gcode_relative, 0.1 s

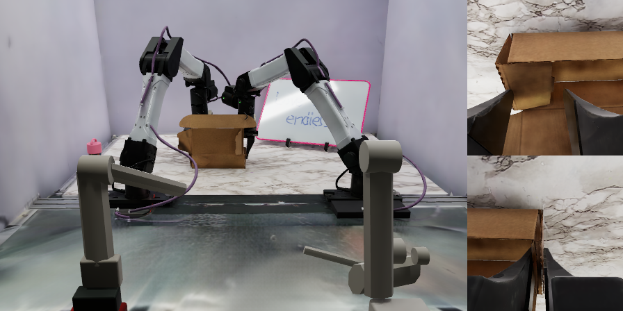R 341 2 38, 19 3 -98, -2 -100 -3, 8. L 344 153 65, 3 -4 -100, -2 -100 4, 59. Camera -1078 50 461, 96 -1 -29, -1 -100 0

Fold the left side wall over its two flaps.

T1 G91 G1 X0.0 Y0.0 Z0.0 A0.0 B0.0 C0.0 S0.0
T2 G91 G1 X0.8 Y-1.5 Z6.7 A-0.1 B-0.2 C0.1 S57.9
